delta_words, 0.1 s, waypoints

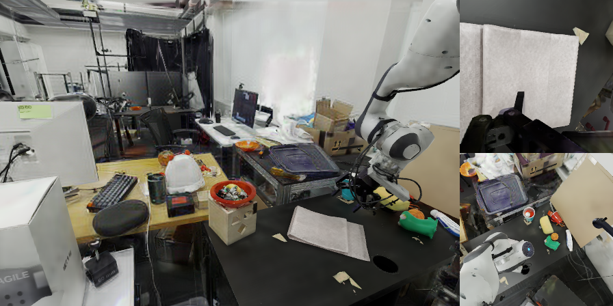R 418 456 704, -55 83 9, -79 -55 28, 86. Camera 618, 0 35 94, 100 -1 0

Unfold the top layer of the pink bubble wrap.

R right 42 down 70 away 8 tipaway 2 cw 6 tipright 7
